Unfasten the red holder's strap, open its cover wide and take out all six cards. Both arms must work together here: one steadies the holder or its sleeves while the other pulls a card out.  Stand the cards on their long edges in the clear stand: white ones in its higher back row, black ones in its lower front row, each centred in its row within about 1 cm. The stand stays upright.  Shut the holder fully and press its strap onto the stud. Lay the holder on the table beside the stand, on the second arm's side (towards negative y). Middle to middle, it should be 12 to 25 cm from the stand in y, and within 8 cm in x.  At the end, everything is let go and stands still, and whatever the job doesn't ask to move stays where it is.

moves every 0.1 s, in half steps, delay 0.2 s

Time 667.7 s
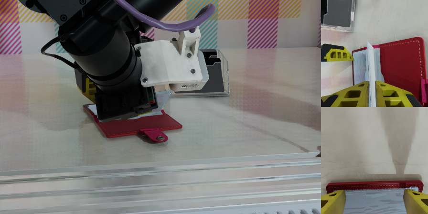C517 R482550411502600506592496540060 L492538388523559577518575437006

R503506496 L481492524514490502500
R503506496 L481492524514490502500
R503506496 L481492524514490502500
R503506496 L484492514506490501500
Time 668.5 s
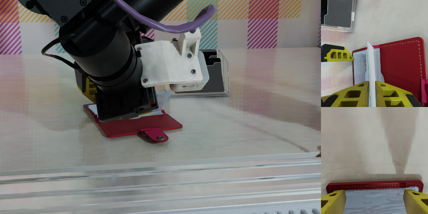C517 R482550412502600506592496539060 L492538388523559577519575437006

R503506496 L490484499487492494500
R503506496 L488484500489494494500
R503506496 L490484501493496495500
R503506496 L487492504494496497500
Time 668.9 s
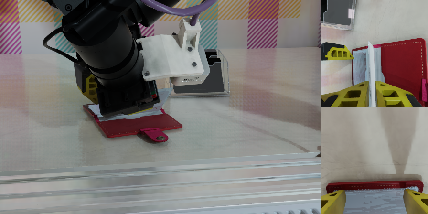C517 R482550412502600506592496539060 L492536388522562576522572435005

R503506496 L487500504496498499500
R503506496 L485504508500498502500
R503506496 L484506510503498505500
R503506496 L484508510509498505500
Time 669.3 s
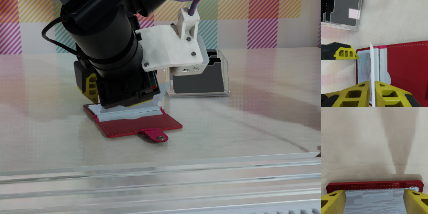C517 R482550412502600506592496539060 L491535389522561576523572435004

R503506496 L484512512513498508500
R503506496 L484514512517498508500
R503506496 L484516512517498508500
R503506496 L484514510513498506500
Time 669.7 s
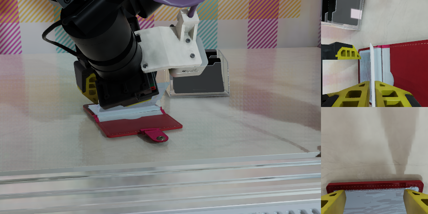C517 R482550412502600506592496539060 L491535390521559578522575437004

R503506496 L485510506510498503500
R503504496 L483508504506496503500
R503506496 L484508502504496503500
R503506496 L484508502503496505500
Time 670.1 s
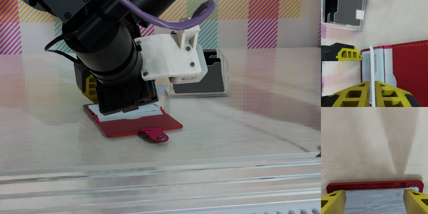C517 R482550412502600506592496539060 L491536391521556580520578441004

R503504496 L484508502503496505500
R503504496 L484508502503496505500
R503506496 L484508502503496505500
R503504496 L486508502501496506500
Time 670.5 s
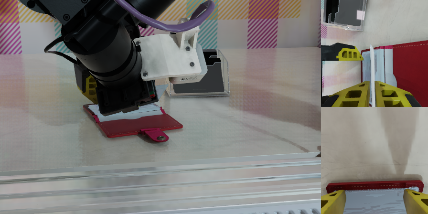C517 R482550412502600506592496539060 L491536391521555581521578441004

R503504496 L486508502501496506500
R503504496 L488508500499498506500
R503504496 L488506498499498506500
R503504496 L490506499
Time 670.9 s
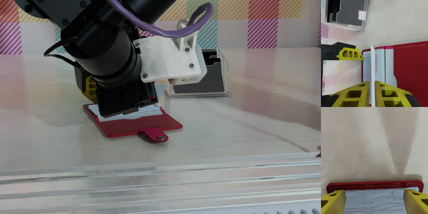C517 R482550412502600506592496539060 L491536391521554582522579443004

R503504496 L490506499
R503504496 L492506499
R503504496 L492506499
R503504496 L494506499
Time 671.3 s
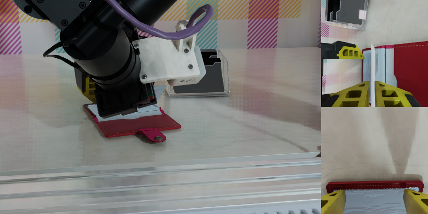C517 R482550412502600506592496539060 L490537391520554582521579443004

R503504496 L494506499
R503504496 L494504499
R503504496 L496504499
R503504496 L498504500
R503504496
R503504496
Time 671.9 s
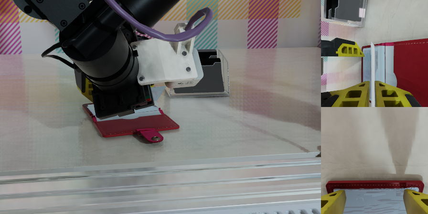C517 R482550412502600506592496539060 L489537391518554582520580443004

R503504496
R503504496
R503504496 L505500497498502498505
R503504496 L505498497498502498505
R503504496 L510492489
R503504496 L517482482
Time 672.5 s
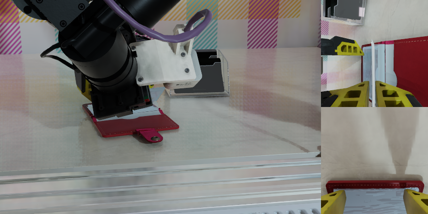C517 R482550412502600506592496539060 L488537391517555582519580443008

R503504496 L524472475501502494500
R503504496 L530462470501502490500
R503504496 L538452471502502484500
R503504496 L542444476503500480500
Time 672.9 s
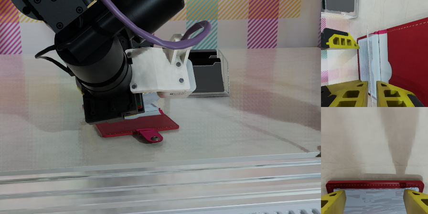C517 R482550412502600506592496539060 L486539388513557581513580442008

R503504496 L538452485501500480500
R503504496 L534458491501500480500
R503504496 L531464496501500480500
R503504496 L531464496503500480500
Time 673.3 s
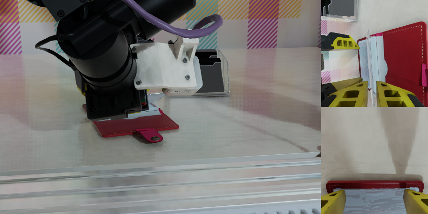C517 R482550412502600506592496539060 L488537386513557581513580442008

R503504496 L535462497503500478500
R503504496 L535462497503500478500
R503504496 L533466497503500480500
R503504496 L520478499502500486500
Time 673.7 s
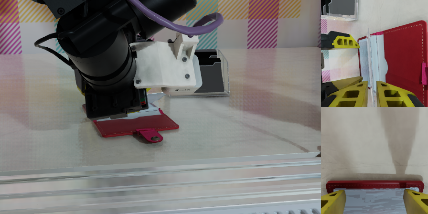C517 R482550412502600506592496539060 L489535385515556581515580442008

R503504496 L508492499501500494500
R503504496
R503504496
R503504496
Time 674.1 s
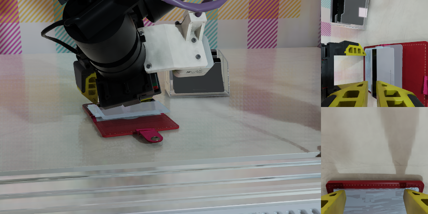C517 R482550412502600506592496539060 L491532385518555582520580443008

R503504496
R503504496
R502500498 L501500494495492493522
R502494498 L497500490490484484522
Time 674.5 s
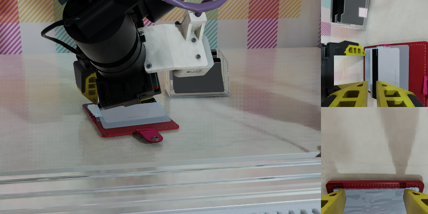C517 R482550412502600506592496539060 L491532385518555582520579443008

R502482498498500498510 L496500487485476480512
R502470498498500498510 L490504484481470479500
R504462499499500496529 L486506484479468479500
R508456497497502495524 L482512481479468479500
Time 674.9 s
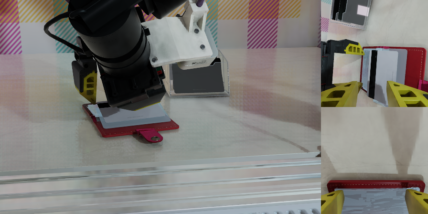C517 R482550411501600505592497539067 L493531384517556581531575442030

R507448495497502495512 L479516479476468481500
R505440497496504497500 L479520477474468482500
R507442491 L485520476478466481510
R513448482 L489524476481464479510
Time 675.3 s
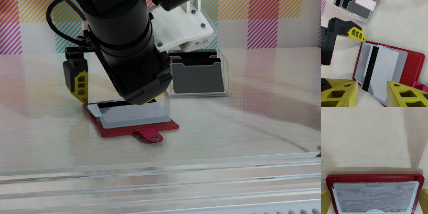C517 R482548410504600502592496540092 L492530382511560579552564444030

R518452474500504498500 L489530478485462480506
R521448467 L487536480484458484500
R519444464500502502500 L486536482486458484500
R513436467 L486534482488456484500
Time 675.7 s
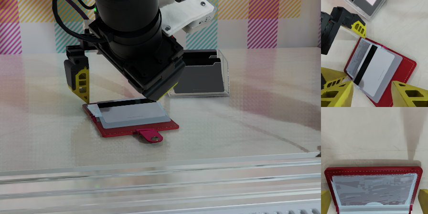C517 R484549408506600499592494539092 L494528380509562578569552451040

R510436469503502506500 L484534482488456484500
R508436471505502507500 L482534481488456484500
R501436480507502509500 L480532481488456486500
R497436490507502509500 L478534481488456486500
